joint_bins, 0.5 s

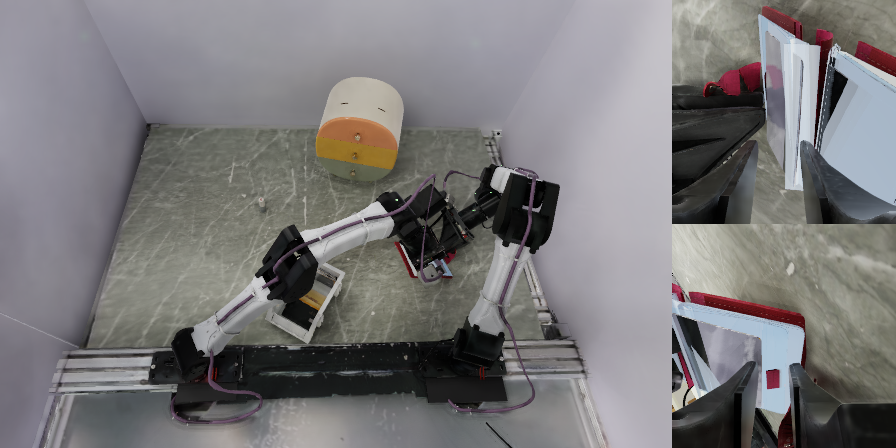R joints -17 136 93 -86 -40 -50, 288 -303 24, -26 76 -59, 18 -57 -80, 21. L joints -61 150 142 -55 28 99, 256 -255 70, -21 -58 -78, -29 80 -52, 24. Camera -175 35 938, 51 -5 -86, -3 -100 4

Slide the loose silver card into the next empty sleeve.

128 128 128 128 128 128 54 128 128 125 131 128 128 65
